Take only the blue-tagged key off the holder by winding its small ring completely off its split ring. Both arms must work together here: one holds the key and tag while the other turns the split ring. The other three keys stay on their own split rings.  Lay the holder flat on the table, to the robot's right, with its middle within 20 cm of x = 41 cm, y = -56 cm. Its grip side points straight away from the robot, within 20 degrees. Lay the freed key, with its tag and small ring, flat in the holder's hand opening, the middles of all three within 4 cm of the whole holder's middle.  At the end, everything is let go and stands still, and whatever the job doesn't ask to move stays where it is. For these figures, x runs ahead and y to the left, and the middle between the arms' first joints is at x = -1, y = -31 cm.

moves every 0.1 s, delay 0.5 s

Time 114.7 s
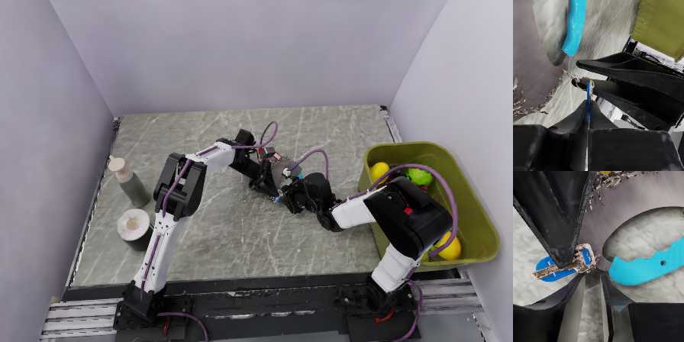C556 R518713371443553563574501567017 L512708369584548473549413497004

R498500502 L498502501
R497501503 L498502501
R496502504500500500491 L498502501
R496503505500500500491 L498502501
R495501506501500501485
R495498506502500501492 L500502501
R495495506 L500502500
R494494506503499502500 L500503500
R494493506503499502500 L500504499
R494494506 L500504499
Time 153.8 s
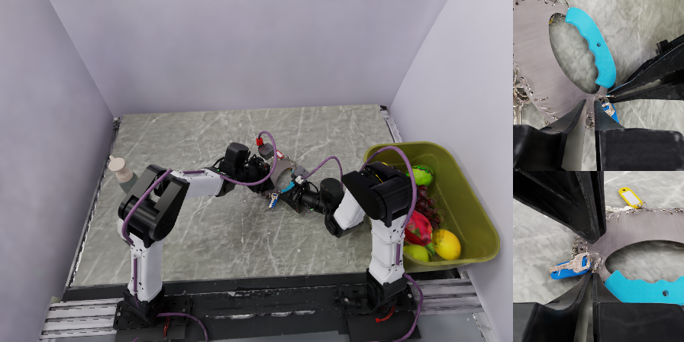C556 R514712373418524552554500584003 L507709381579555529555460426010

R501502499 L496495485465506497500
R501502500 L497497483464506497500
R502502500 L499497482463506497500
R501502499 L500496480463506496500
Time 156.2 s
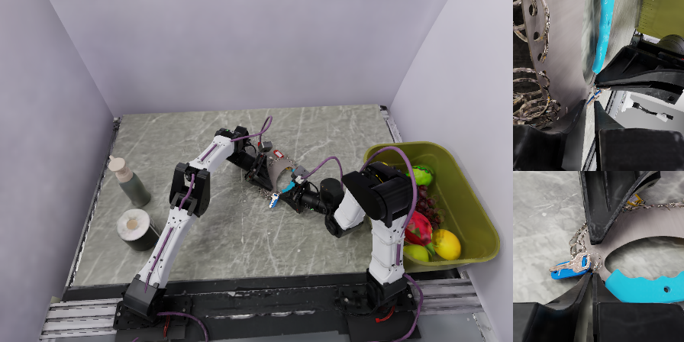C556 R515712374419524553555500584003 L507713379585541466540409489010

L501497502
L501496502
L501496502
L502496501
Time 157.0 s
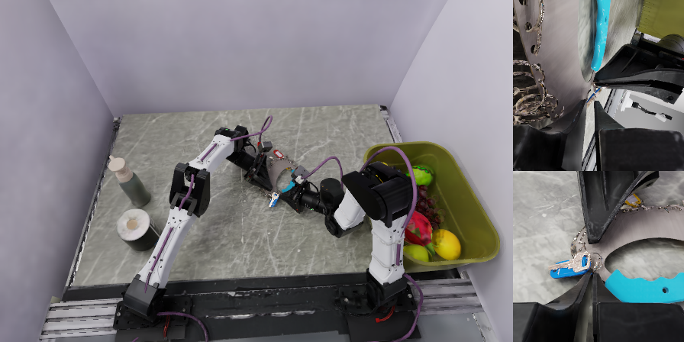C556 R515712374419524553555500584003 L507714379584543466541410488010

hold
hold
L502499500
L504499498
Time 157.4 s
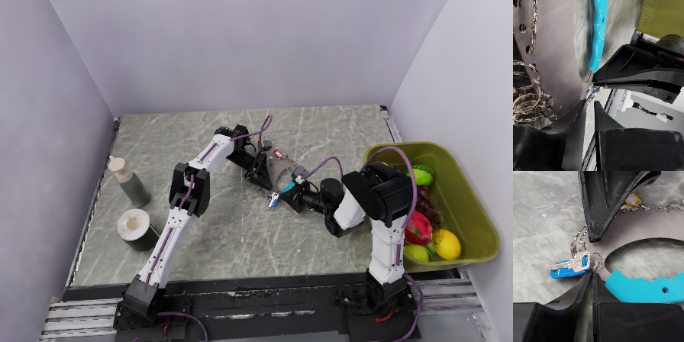C556 R515712374419524553555500584003 L507713380584543467541410488010

L506500497
L507502495
L509506494
L509509493
L508510494497500501500
L507509495497499501500
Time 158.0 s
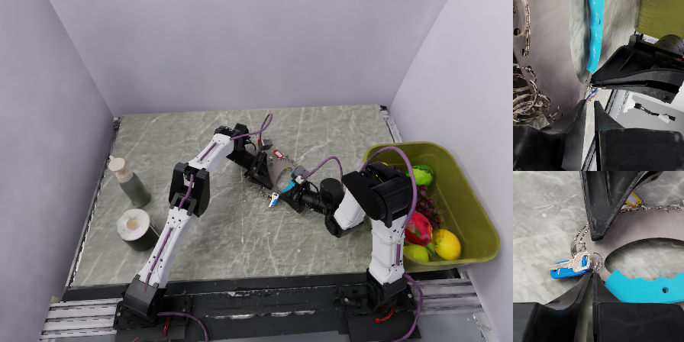C556 R515712374419524553555500584003 L508712380584543468540410486010

L504507497
L502507497497499501500
L501505498
L500505498
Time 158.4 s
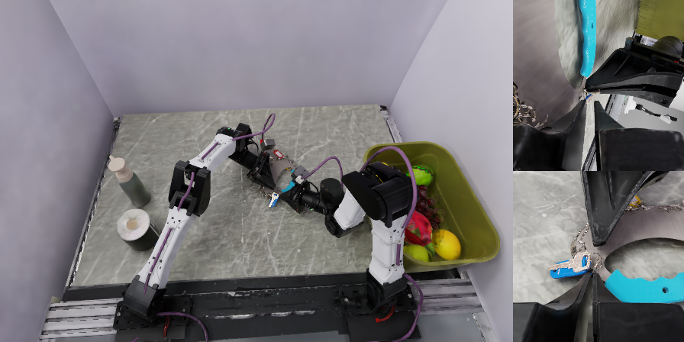C556 R515712374419524553555500584003 L510712379584543467540410485010

L500505497497500501500
L500505497497500501500
L500505497497500501500
L500505497497500501500
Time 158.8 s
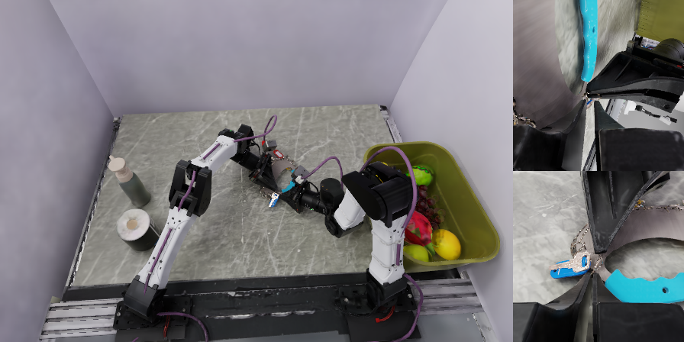C556 R515712374419524553555500584003 L511713379585543468540410485010

L500505497
L499505497
L499505498
L499505498
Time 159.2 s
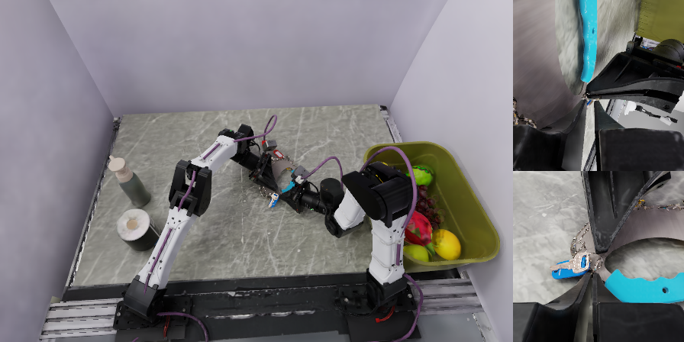C556 R515713374419525553555501584003 L511713379585543468540410485010

L499504498
L499504499
L500504499
L500504500
L500504500
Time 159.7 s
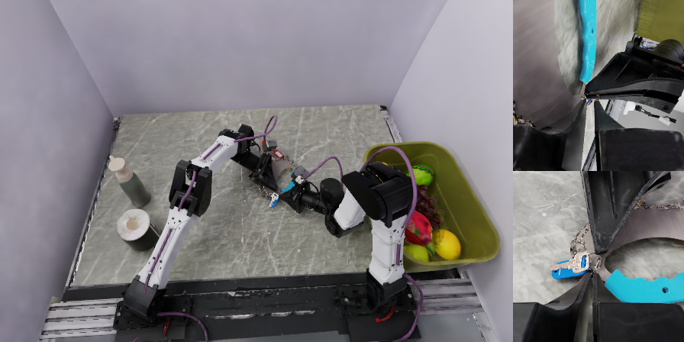C556 R515713374419525553555501584003 L511713379584543468540410486010

L500504500
L500503499
hold
hold
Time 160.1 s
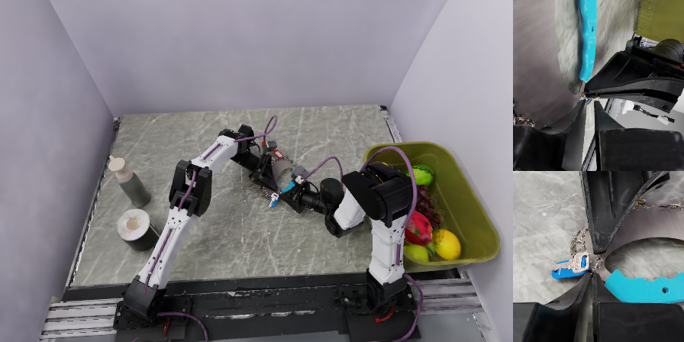C556 R515713373419525553554501584003 L511713379584543467541410487010

hold
L500501498
L500502496
L501502496
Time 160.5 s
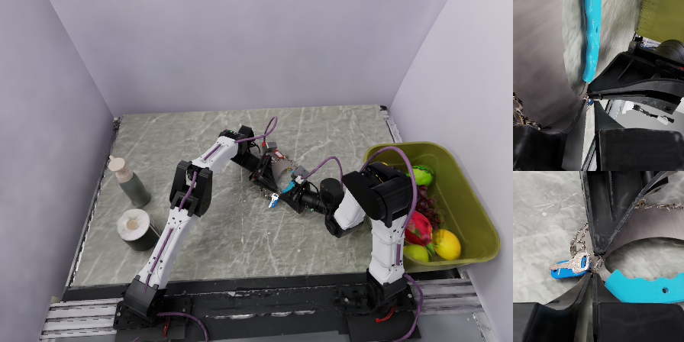C556 R515713373419525553554501584003 L511714378584543467541410487010

L501500496
L501501497
L500501497
L500500498501500503500
L500500498501500503500
L500501498501500503500
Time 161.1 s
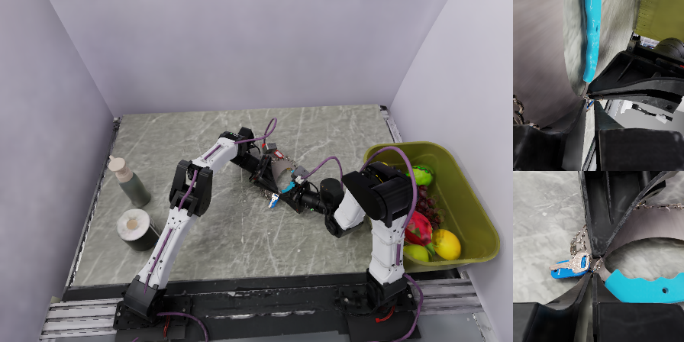C556 R515713373419525553554501584003 L512714378585540467538408488010

L500501498501500503500
L500501498501500503500
L500501498501500503500
hold
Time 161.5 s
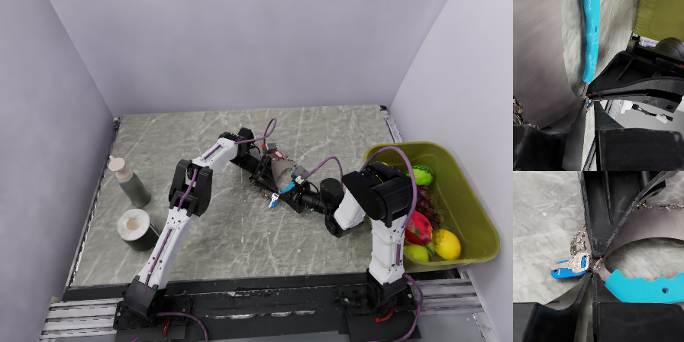C556 R515713373419525553554501584003 L512714378586540467538408488010

hold
hold
hold
hold
hold
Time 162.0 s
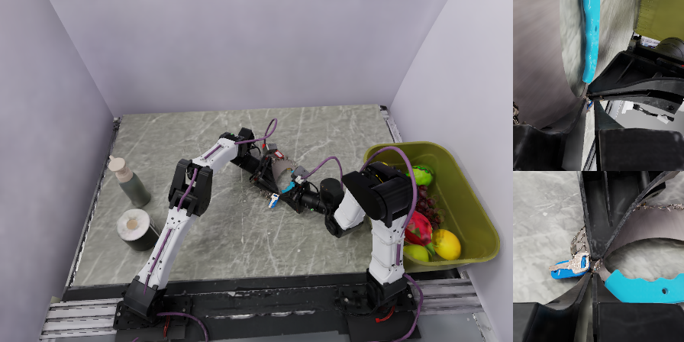C556 R515713373418525552554501584003 L512714377585541467540409487010

L499499500
L499499499
L499499499500500500490
L499499500500500500490
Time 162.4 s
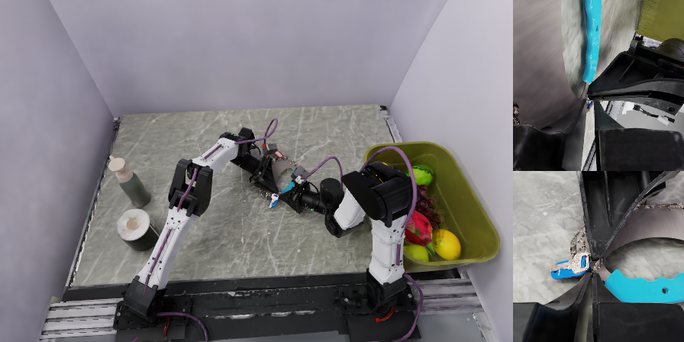C556 R515713373418525552554501584003 L512714377584542467540409487010

R501498501 L500498500500500499495
R500498502 L501496501
R500498501 L501496501
R500498501 L501496501
R500498501 L501496501
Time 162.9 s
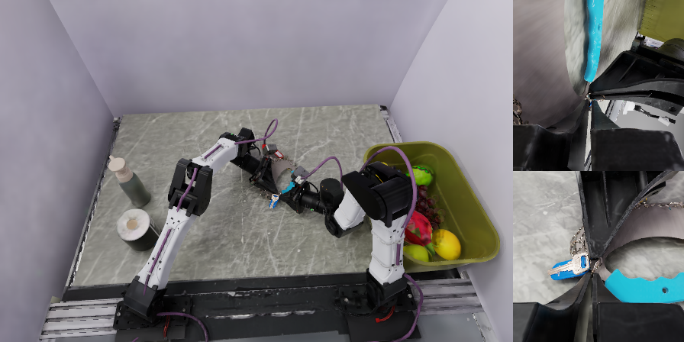C556 R515713373418525552554501584003 L511715377584544467542410487002

R500498501 L501496501
R500498501 L501496501
R500498501 L501496501
R500498501 L501496501
R499498501 L501496501
L501496500
L500497500
L501497500
L501498500
L501498500
L500498500
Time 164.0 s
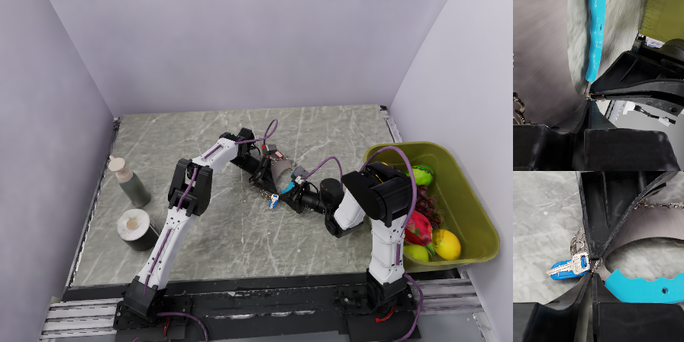C556 R514713373418525552554501584003 L511715377584544467542410487002

L500498500
L500498500
L501498500
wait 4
L500499500500497499498
L499498501500495499498
L498498501500493500498
L499497504501492501499
R501500501 L499497505502489501498
R501501501 L499498505502487501499
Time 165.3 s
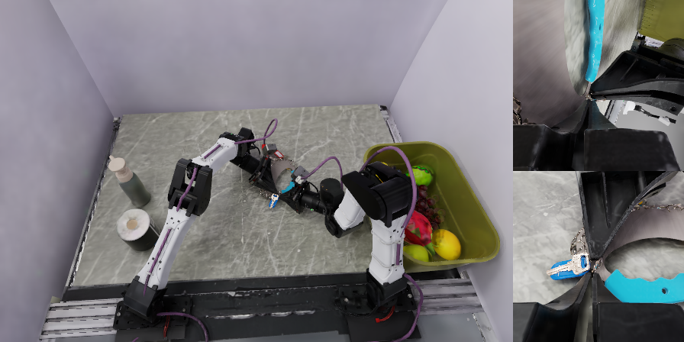C556 R514713373418525552554501584003 L511715377585542468540409488002

R501502501 L499498505503486501498
R503503503 L500499508503485502498
R504504503 L501500508503485502499
R504505503 L501501508503484502499
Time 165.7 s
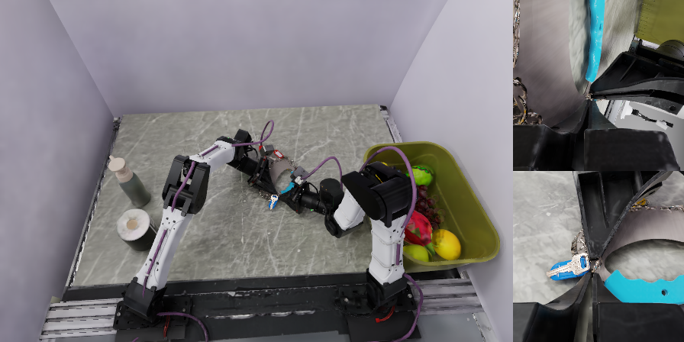C556 R514713373418524551553501585003 L510715376587541472540409490002

R504505503 L502501509502487502499
R504505503 L502501509502490502498
R504505503 L503500509502493502499
R503505502 L502501508502495503499
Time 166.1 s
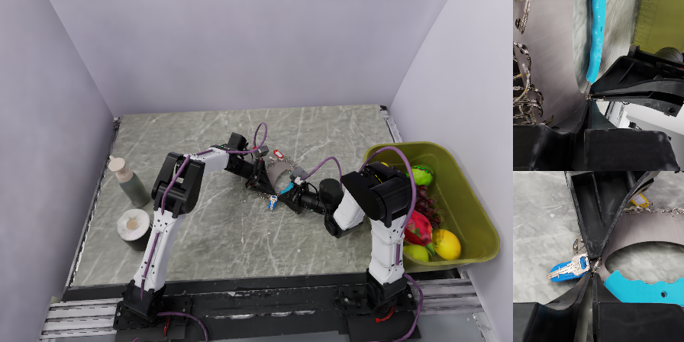C556 R513712372417524550552501586003 L509714375590541483540409493002

R502505501 L501501507502495503499
R502504500 L501500506502496503499
R502504499 L501500505502496502499
R502503498 L501499504502498502499
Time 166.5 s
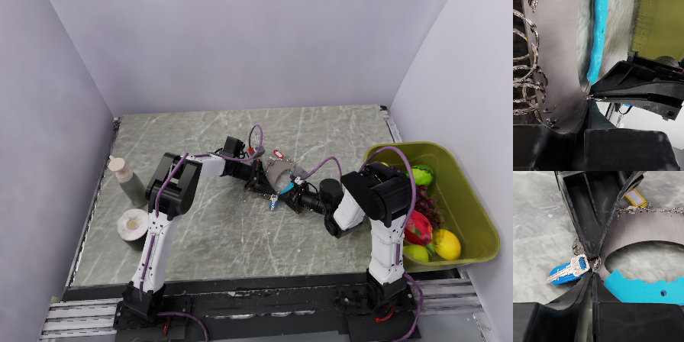C556 R514712373417524551553500585003 L509714376591540490540408495002

R501503498 L501500503
R501504497 L501500502
R500504497 L500500502
R500503497
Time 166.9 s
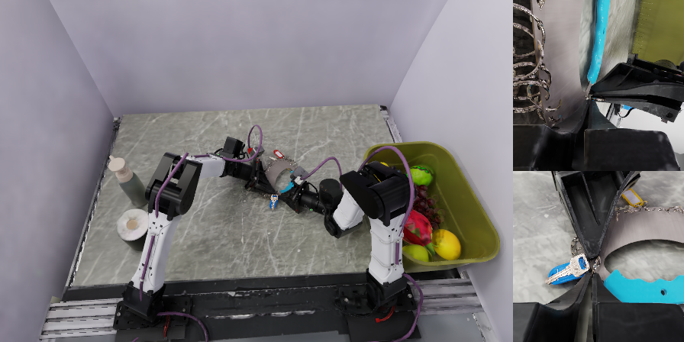C556 R514713374418523552554500584003 L510715376591542492541409497002

R500503497
R500503497
R500503497
R500503497
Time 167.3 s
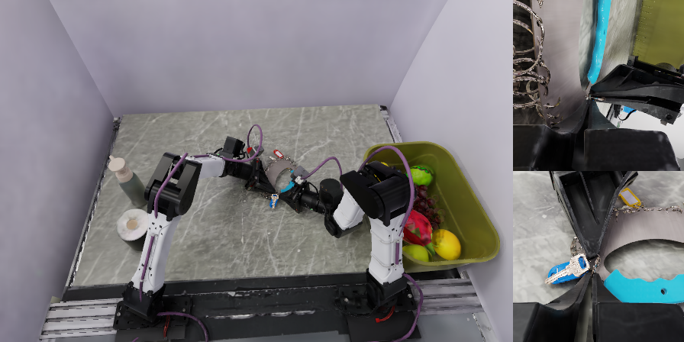C556 R514713374418523553554500584003 L510714377590543493542410497002

R500503497
R500503497
R500502498
R500501498
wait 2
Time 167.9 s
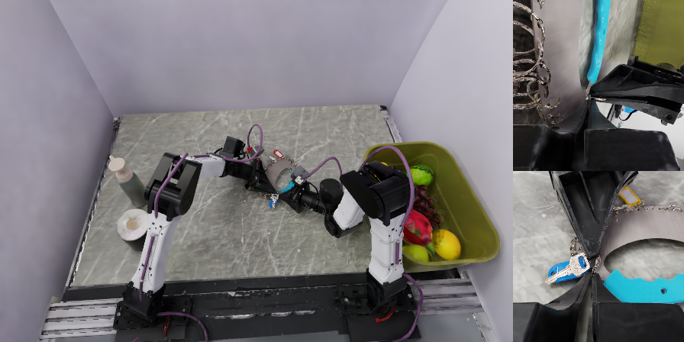C556 R514713374419524553554500584003 L510714377590543494543410496002

hold
hold
hold
hold
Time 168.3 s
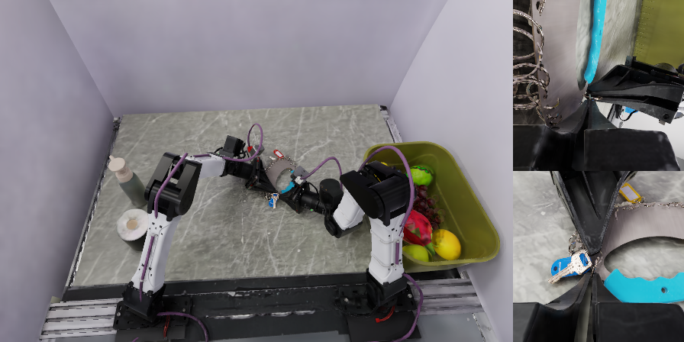C556 R514714373419525552554501584003 L510714377590543494543410495002

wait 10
R500499501500500500514
R500499501500500500509
R500499501500502500507 L500501499500499500499
R499499500500503500500 L500502499500498500499
R499499500498507497500 L499502499
R500498502496512494500 L499502499500497500499
R500497503492516491500 L499499500500496500499
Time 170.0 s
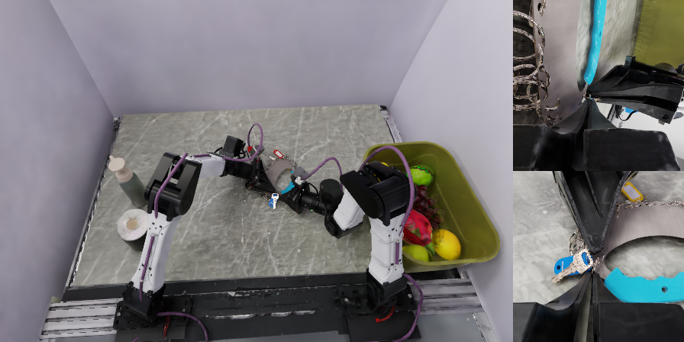C556 R515714373418525552554501584013 L510714377590543493543410496002

R501495503490519489500 L500498500501496500499
R504495505488520488500 L500498501501496500499
R504496506486520487500 L500498502501496500499
R504497508484517486500 L500499503501496500499
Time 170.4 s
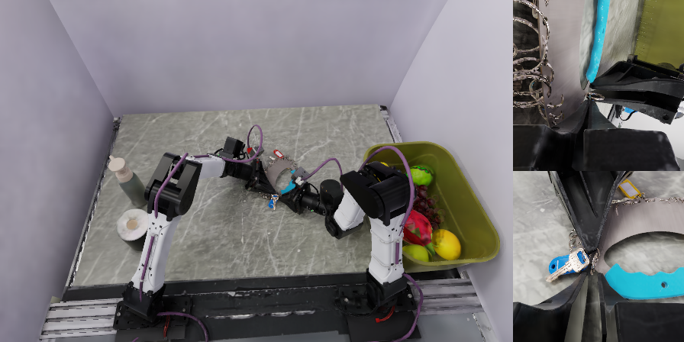C556 R515715373421527554557500582011 L510715376590543493543410496002

R503496507482515485500 L500499502501496500499
R503496504481510484500 L500498502501497500499
R503497500480507484500 L500498502
R504499496478505483500 L501498502
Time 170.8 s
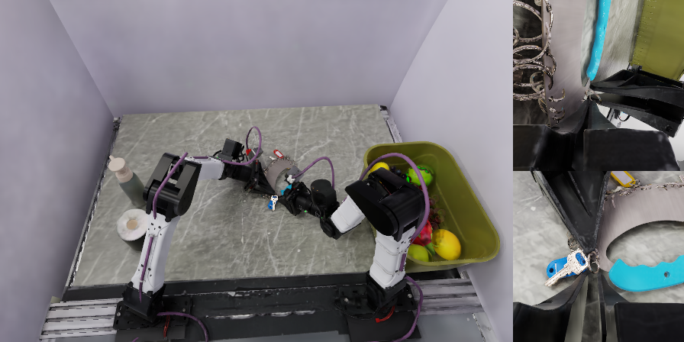C556 R515714373435543562569500572011 L509715376590543495542410498002

R504499493478503482500
R505499491477502482500
R506504488476502481500
R509511486475502479500
